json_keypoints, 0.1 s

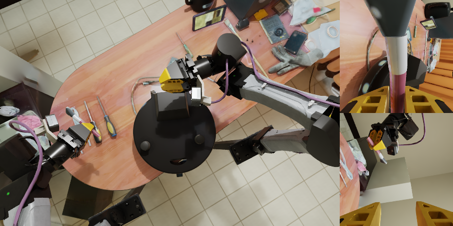R 310 -53 290, 7 100 0, 18 -1 98, 31. L 308 210 213, 41 -73 -55, 13 -55 82, 11. Camera 148 10 775, 16 -8 -98, -44 -90 0
{"right": {"points": [301.7, -172.5, 289.7, 305.0, -52.5, 264.3, 314.2, -53.0, 314.7]}, "left": {"points": [258.2, 297.5, 279.3, 309.9, 201.8, 226.2, 306.0, 218.9, 200.7]}}

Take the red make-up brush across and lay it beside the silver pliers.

{"right": {"points": [290.7, -185.3, 290.2, 301.0, -65.9, 263.6, 310.6, -66.6, 314.3]}, "left": {"points": [262.5, 316.4, 277.3, 311.1, 233.8, 204.3, 307.7, 247.1, 189.8]}}
